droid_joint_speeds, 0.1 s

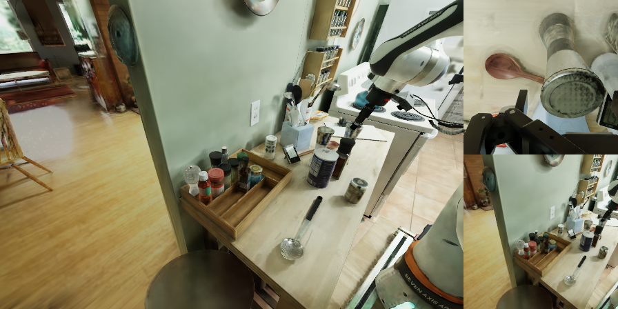R joints 8 -10 -55 -133 10 135 -68, 386 -368 189, 25 5 -97, -21 98 -1, 88. Camera 109 481 535, 67 -49 -57, -59 -81 0

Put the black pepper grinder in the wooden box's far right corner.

[0.04, 0.08, -0.03, -0.02, 0.10, 0.06, -0.08, 0.00]
